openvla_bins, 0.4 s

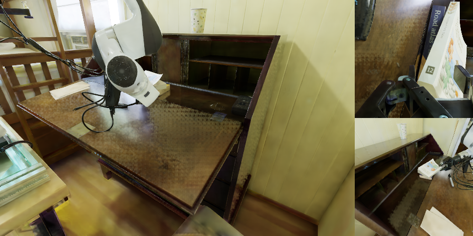R -153 -125 740, -8 -5 100, -4 -100 -5, 58. Camera 271, 1 -89 -46

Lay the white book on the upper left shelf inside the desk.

128 126 132 128 128 128 161
